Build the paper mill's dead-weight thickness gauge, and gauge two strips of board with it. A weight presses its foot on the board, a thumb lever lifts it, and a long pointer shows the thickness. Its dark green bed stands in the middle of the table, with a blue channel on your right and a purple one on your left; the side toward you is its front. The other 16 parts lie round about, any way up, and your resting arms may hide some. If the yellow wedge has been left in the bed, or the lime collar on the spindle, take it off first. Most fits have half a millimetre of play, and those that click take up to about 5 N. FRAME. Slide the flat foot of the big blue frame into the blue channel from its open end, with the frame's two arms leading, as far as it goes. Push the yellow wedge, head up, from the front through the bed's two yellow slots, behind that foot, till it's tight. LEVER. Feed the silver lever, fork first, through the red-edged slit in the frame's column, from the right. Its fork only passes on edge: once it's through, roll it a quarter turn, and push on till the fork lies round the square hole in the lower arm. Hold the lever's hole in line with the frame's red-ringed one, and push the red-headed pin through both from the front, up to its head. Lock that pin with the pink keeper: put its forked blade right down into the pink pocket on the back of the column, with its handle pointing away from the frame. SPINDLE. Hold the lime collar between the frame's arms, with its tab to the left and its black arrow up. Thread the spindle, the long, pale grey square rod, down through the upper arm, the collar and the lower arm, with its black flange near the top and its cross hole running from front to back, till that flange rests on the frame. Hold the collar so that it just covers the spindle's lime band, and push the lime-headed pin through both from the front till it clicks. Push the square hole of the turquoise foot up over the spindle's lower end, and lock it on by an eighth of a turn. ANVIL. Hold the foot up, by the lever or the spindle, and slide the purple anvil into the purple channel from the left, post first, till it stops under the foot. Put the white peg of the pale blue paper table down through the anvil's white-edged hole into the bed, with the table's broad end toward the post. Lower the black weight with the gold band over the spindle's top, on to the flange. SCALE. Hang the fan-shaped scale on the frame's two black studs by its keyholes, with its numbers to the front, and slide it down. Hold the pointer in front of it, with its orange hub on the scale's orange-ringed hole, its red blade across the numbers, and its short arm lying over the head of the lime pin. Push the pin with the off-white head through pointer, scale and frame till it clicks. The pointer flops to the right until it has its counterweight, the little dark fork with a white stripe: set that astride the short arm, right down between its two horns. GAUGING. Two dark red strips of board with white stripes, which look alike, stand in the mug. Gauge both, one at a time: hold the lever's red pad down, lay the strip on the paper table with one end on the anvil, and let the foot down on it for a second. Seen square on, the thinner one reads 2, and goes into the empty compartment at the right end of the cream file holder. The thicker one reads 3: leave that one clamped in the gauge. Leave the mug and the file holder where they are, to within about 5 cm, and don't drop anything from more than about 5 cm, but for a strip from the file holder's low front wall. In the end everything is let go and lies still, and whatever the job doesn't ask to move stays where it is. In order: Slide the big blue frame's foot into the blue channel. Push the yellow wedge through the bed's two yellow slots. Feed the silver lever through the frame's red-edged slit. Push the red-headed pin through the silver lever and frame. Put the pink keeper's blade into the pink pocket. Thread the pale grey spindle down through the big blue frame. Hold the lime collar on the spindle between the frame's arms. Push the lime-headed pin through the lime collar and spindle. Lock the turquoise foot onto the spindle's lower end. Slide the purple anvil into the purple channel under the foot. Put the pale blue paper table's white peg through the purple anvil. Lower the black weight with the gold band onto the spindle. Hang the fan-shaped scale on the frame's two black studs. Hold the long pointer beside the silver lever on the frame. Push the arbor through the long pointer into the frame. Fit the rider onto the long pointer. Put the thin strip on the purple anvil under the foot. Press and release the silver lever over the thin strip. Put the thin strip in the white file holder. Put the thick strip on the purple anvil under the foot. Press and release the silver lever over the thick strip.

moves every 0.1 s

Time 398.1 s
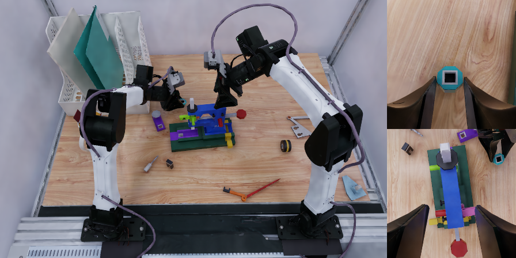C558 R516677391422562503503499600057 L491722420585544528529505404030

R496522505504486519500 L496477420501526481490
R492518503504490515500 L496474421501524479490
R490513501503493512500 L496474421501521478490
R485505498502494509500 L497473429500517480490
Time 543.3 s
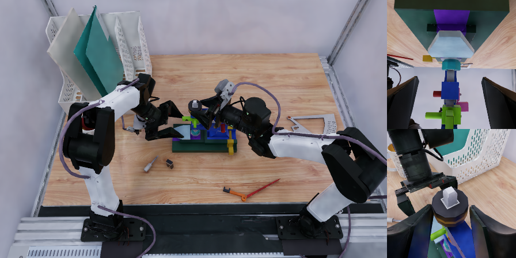C558 R501680386417499556556499583044 L488714385553585497501503600076

R501504500499500498524
R501504500499500498523
R500504499
R500504499
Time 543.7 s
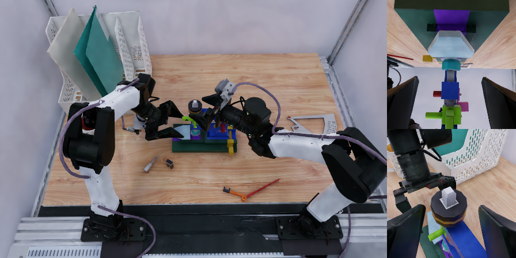C558 R502680386418499557557499582067 L488714385553585497501503600076

R500504499
R500504499
R500504499
R500503499
R499502499
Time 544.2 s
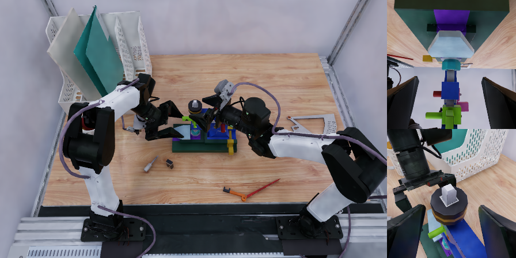C558 R502681386418501557557499582067 L488714385553585497501503600076

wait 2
R499498500
R500498500
R500498500
R500498500
R500498501
R500498501
R500498501
R500498501
R500499500
R500501500499500500500
R507501496498499498500
R513501492497499497500
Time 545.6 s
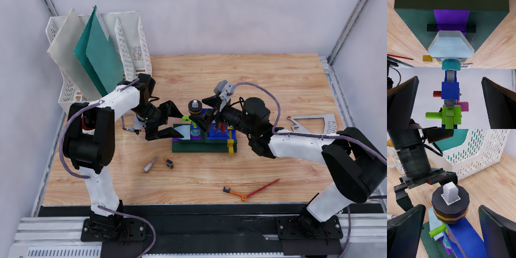C558 R502682385417502556556499583067 L488714385553585497501503600076

R520495487497499497500
R526487483
R527492483499501497473
R525503485498502494473
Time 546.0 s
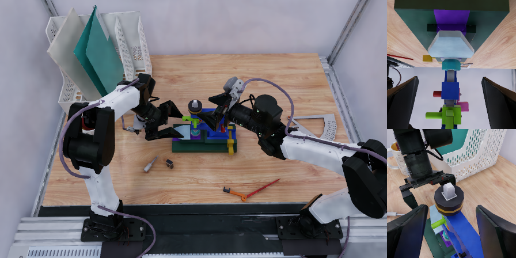C558 R508674383417500556556498583051 L488714385553585497501503600076

R527520489495503488480
R531532492493505484500
R541536493492507480500
R547536492492508478500
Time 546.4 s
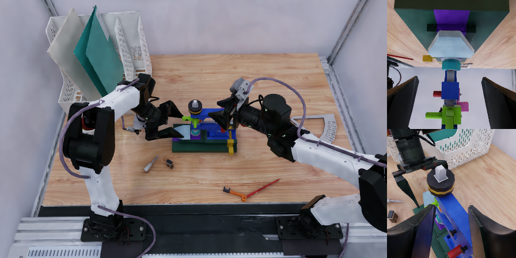C558 R517676381420510559559493581040 L488714385553585497501503600076

R540533492492506481500
R542533491491506481500
R544535491490506480500
R540531492491506482500
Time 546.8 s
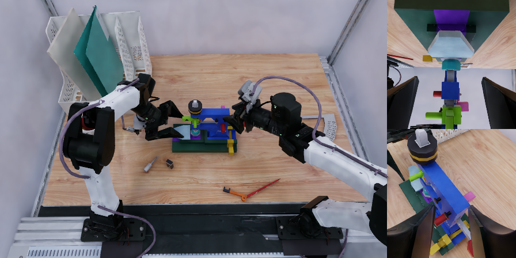C558 R529681381427525563562487577040 L488714385553585497501503600076

R543526492492505483500
R543522492492505484500
R542520493492504485500
R544516493492504486500
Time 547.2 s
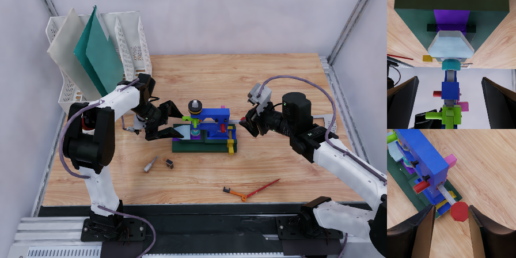C558 R543687380436539567566482573040 L488714385553585497501503600076

R543513492493502487500
R540513492493501489500
R541514492492501490500
R540515492491500491500
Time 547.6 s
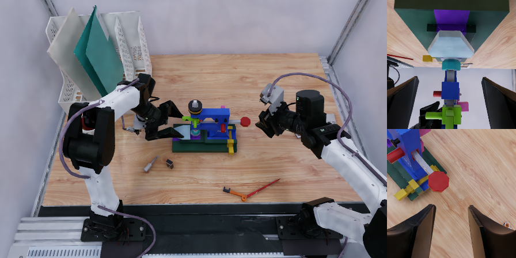C558 R557690381445549568568479570040 L488714385553585497501503600076

R537514492492499492500
R538515493491499493500
R536519492490498493500
R535520493490498494500
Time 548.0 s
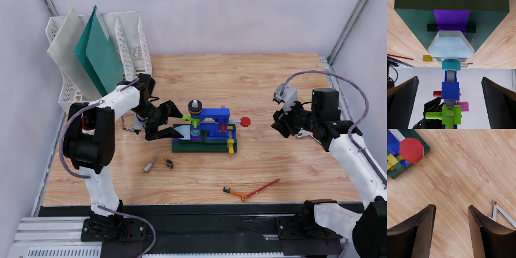C558 R571693381453557567569477569040 L488714385553585497501503600076

R536521493490498496500
R535521493491498497500
R537520494491498498500
R523515493493497499500
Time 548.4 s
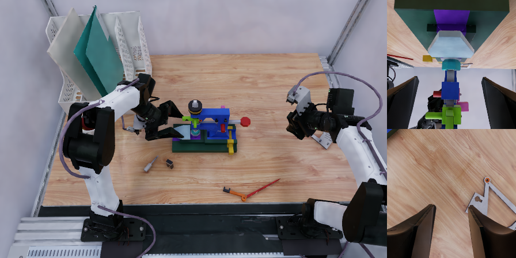C558 R585699381458565564571479567040 L488714385553585497501503600076

R522515494493497501500
R523516494493497502500
R531519495492498503500
R525516495493499502500
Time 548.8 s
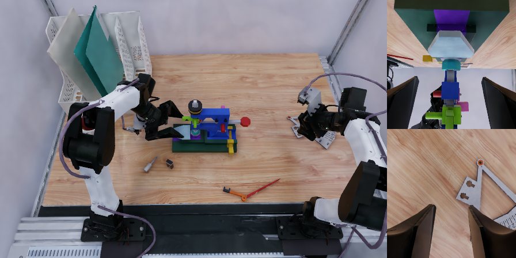C558 R596704382461569561572482567040 L488714385553585497501503600076

R522516494494498503500
R522516494494498504500
R529519495494500506500
R524517495494500506500
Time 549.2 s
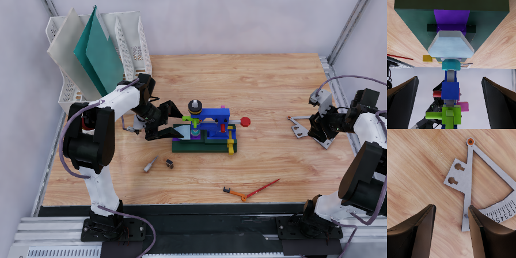C558 R606709382462572559574486565040 L488714385553585497501503600076

R521517494494500507500
R519515495495500507500
R521515496495500508500
R521516495495502508500
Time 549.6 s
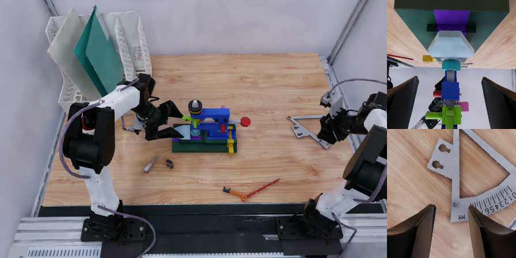C558 R616714382463574557577490563040 L488714385553585497501503600076

R514513495496501508500
R508510496497500507500
R502506496498500507500
R498507498498500507500
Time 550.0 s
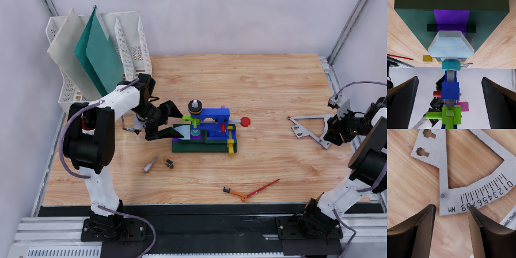C558 R622717382463574556578492562040 L488714385553585497501503600076

R495507500498500507500
R495508501499500506500
R493507502499500506500
R490507502499500506500
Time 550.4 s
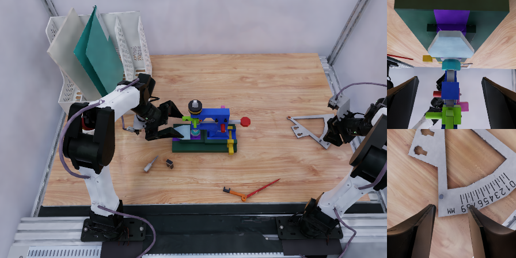C558 R622719383462574555578494562040 L488714385553585497501503600076

R488507502499500506500
R488508501498500506500
R487507499498500506500
R486506498498500507500
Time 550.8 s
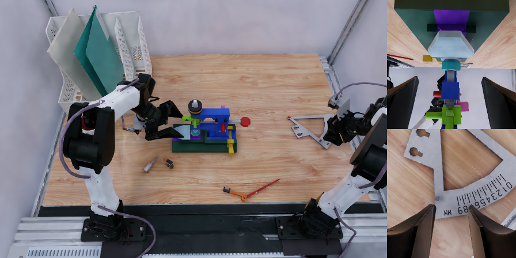C558 R623720384463574556579493561040 L488714385553585497501503600076

R486506497498500507500
R486506496497500507500
R486506496497500507500
R486506495497499507500
